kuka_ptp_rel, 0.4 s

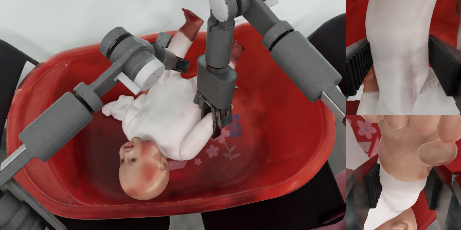R joints -23 104 61 -25 29 104 89, 519 -63 237, -26 3 -97, -86 -46 22, 30. L joints -140 -102 148 -57 -29 65 -23, 699 -1 246, 37 -34 -86, -54 -83 10, 50. Camera 175 76 1104, 41 -6 -91, -15 -99 0

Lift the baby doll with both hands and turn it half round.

R: PTP_REL {A1 -2.04, A2 0.17, A3 0.54, A4 -0.43, A5 0.09, A6 -1.86, A7 4.51}
R: GRIP(19.5)
L: PTP_REL {A1 1.24, A2 0.87, A3 -0.62, A4 0.93, A5 -2.38, A6 -3.65, A7 5.97}
L: GRIP(10.2)
